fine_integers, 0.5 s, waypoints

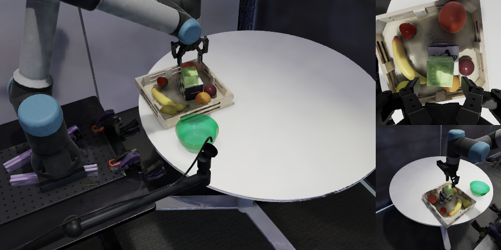R 566 169 181, 0 0 -100, 98 -19 -1, 65. Camera -17 -952 1096, 32 63 -70, 89 -46 -1
56632,16865,18065,-24163,-19986,24,6509

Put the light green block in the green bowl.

56681,17138,11467,-24819,-19186,-2,6493
